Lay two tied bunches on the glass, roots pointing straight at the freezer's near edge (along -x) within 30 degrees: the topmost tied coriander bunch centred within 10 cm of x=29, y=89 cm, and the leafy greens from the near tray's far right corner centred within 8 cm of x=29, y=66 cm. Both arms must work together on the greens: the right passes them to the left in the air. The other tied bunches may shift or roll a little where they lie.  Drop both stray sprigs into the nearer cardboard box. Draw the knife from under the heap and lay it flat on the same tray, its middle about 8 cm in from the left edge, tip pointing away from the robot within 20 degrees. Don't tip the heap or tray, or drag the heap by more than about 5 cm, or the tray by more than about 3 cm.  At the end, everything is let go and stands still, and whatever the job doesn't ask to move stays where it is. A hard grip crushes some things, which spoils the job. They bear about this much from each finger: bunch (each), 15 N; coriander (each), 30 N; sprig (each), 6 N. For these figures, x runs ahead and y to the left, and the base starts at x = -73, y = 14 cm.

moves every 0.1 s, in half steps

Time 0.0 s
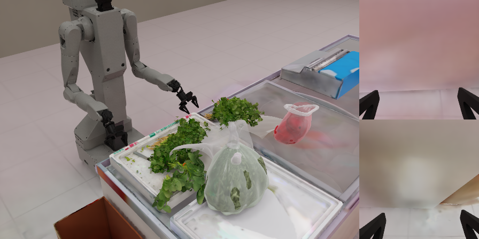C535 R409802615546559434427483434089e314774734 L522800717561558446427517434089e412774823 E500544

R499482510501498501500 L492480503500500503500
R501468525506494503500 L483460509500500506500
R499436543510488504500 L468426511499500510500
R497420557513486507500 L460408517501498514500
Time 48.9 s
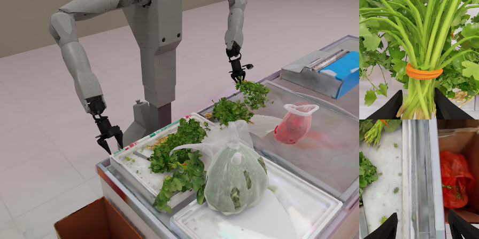C535 R426733528541582459426503433062e355622621 L593734689523582448438471427036e593638812 E500544

R536488570503476508500 L544504547
R541488569503474508500 L551508560
R543488566503474508500 L556510564
R539490559502476507500 L547510558
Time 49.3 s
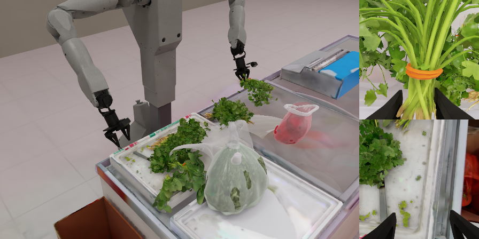C535 R433732541542585468439500421064e353619623 L602735697523582447437471428036e592634819 E500544

R541492559502476507500 L547510558
R544494561502474510500 L550508558
R541492553500476508500 L545506554
R545490551500474508500 L548508557
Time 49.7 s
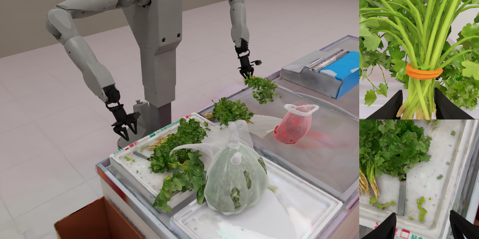C535 R441731552541588475454496411064e353618623 L610736707523582447438471427036e591629824 E500544

R548492554499472510500 L550512558e486486531
R541494545500478508500 L541510550e487490526
R545494549500476508500 L541520556
R553496555499472510500 L540530566506500500500
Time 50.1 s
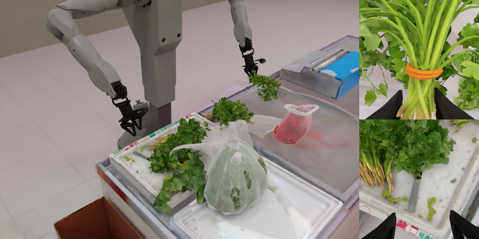C535 R447731560537591480469492405064e354619622 L618737715524581447437471428036e589627828 E500544

R546494544499478507500 L538520550
R552494550502476507500 L538518547
R550494553499470510500 L541520542503500497500
R542494543499476507500 L532520537
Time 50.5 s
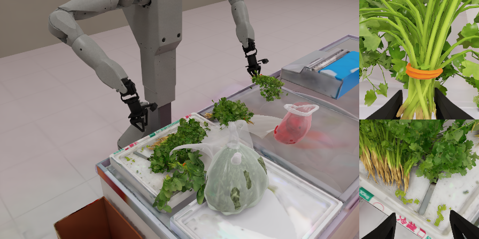C535 R455730569534593485487489401064e356620620 L626741723525582448436473428036e588626830 E500544

R551494548502476507500 L535524539505500497500
R552496552501472511500 L533528538504502498500
R548496543499478507500 L529524531
R556494548500478506500 L529526531504500496500
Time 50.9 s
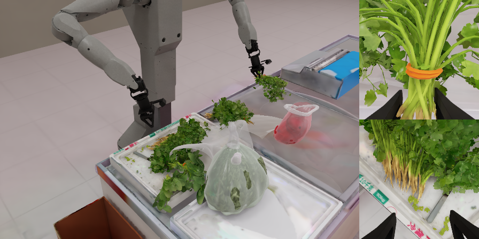C535 R464730577530595490503489401064e361623617 L633745730526583450435477427036e588626831 E500544

R555496549498474509500 L526530528504502496500
R551496545498476509500 L521530522
R561496549500476506500 L522530520503502497500
R564498549499474507500 L522530520504502496500
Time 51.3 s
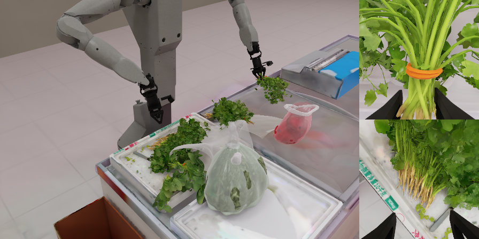C535 R472730585525597493520488403064e367626614 L638751735527583452433480428036e588628830 E500544

R562500545496474507500 L519530517504502496500
R569498546497474506500e549530485 L521530519503502497500
R572500546497476506500e553534483 L521532519501502496500
R568506547497478506500 L524532521503500494500
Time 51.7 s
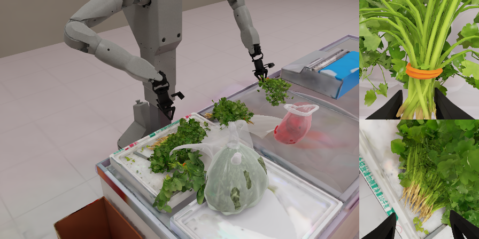C535 R484730592521598494536486408064e376631611 L643755738529583453431484429036e588631828 E500544

R564514552498476509500 L517532520503500497500
R569510546496476507500 L514532515504502498500
R574500534495480503500 L512530514
R575502530496480502500 L509530508e494524492
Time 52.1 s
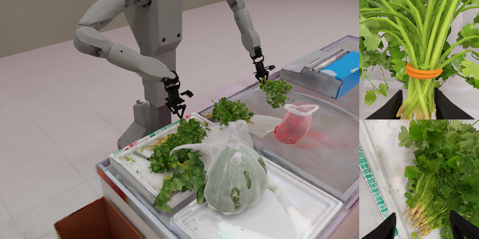C535 R496733600517598494550486415064e388635608 L646761741530584454430487430036e588634826 E500544

R575506530495480503500 L503528505e493526493
R565510529496482504500e562532497 L496532507
R571506534496482504500e565534499 L488538513
R571514537496482502500 L495532506
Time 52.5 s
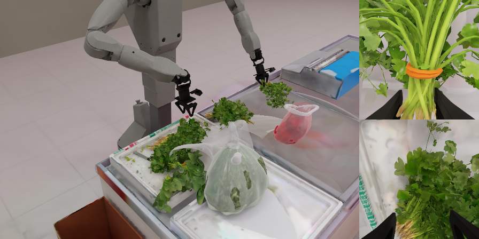C535 R509734604515598492560484422064e400640606 L647766743530584454430486430036e587638825 E500544

R560520535496482504500 L499524501
R564514536496482504500 L500510497499500499528
R577504528495480503500 L499504499499500499528
R574502526496482502500e567526506 L497504500500500500519
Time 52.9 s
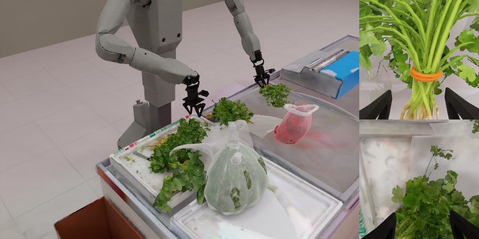C535 R520738610512599490570484430064e413643606 L647767742530583454430486430061e587639823 E500544

R575508527494478500500e567532512 L496504502
R568526532495476503500 L497504503
R546532533496480507500 L496504502
R538540521493476505500 L496502502
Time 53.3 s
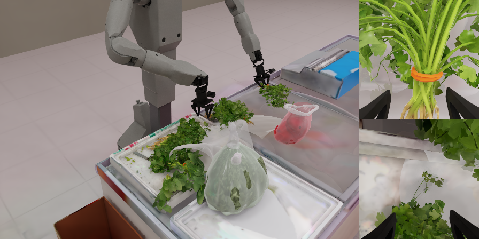C535 R531744614511599488580483442064e425648608 L647767742531583453430486430063e587639823 E500544

R536544505490470502500e537534522
R526542489489474501500e521540524
R508544500495482503500
R491536513500490506500 L492482509
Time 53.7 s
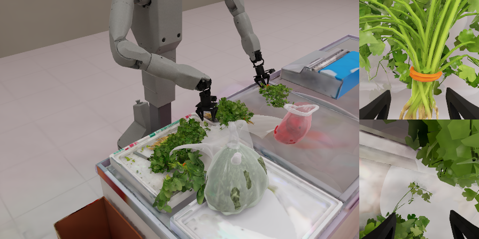C535 R536750611513598483588480456064e430653610 L647767742530583454430486430063e587639824 E500544

R495514512e492524515 L487462521
R502500507e488526516 L480442531
R502500507 L488428546499500501500
R492510512 L494432546
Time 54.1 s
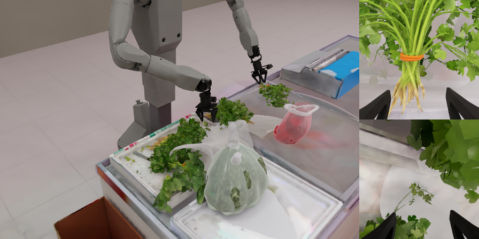C535 R536750611513598483588480457064e429656612 L642758745528583452429484431063e586631830 E500544

R493506510 L493428529492500509500
R499498504 L487424512488504516500
R501496501e491514510 L486426506487504518500
Re489516512 L492424500484504518495
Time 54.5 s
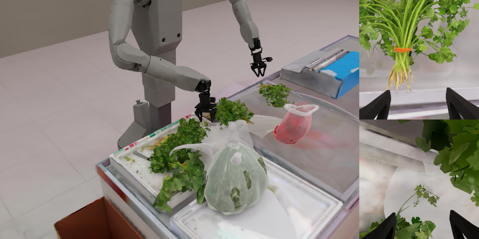C535 R536751612513598483588481457064e428657613 L637746746517581444430471435062e585622836 E500544

R499502504 L494424497483504522495
R496502502 L499438499487504518500
R501496499 L501446496488504513500
R504492498 L496454496489504512500
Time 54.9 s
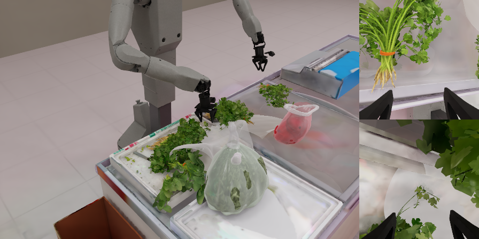C535 R535752612512598483588481457064e428658614 L636736745505577436432456442058e584617839 E500544

L496458496489502512500
L499462499492502509500
R501496499 L503466500493502507500
R500496497 L504478501
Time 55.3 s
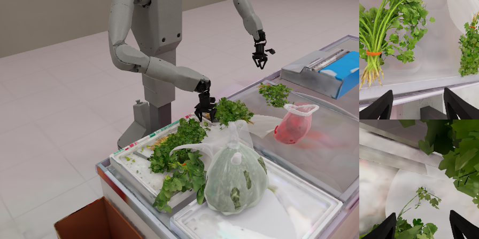C535 R535752613512598483588482457064e428659614 L634730744498573432434448446058e584615840 E500544

R501496499e495506506 L503482503497500503495
Re495506506 L501482501497500503495
L501478501496500504500
L504476501496500504500
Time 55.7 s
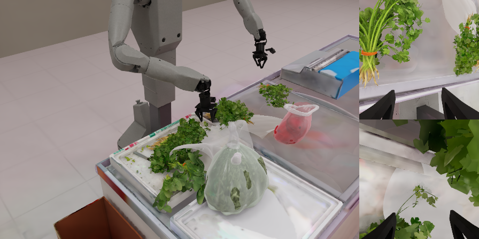C535 R535751612513598483588481457064e427660614 L633728743495572430435445448053e584614840 E500544

L504474501496500504500
L504480501
L506486503
L504492504
